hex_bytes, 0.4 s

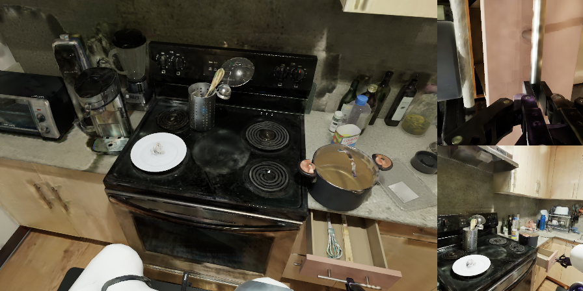R 434 956 353, 18 30 94, -6 95 -29, 13. Camera 877, 0 69 73, 100 -1 0

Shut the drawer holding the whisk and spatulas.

7F96B5C8E8058037F8FFF
